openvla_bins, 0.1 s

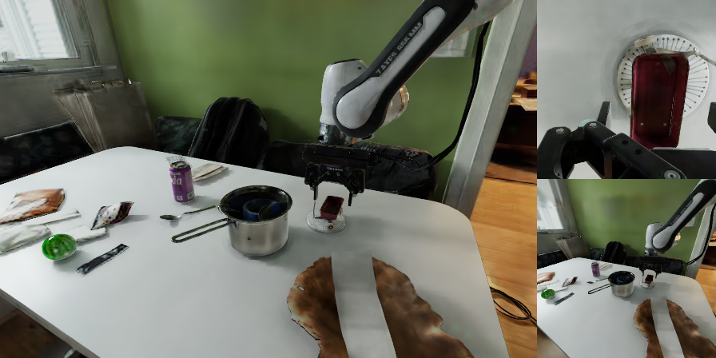R 171 62 730, 3 90 42, -91 -15 38, 87. Camera 434, -3 -90 -43

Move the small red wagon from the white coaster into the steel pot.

128 130 129 128 128 128 253
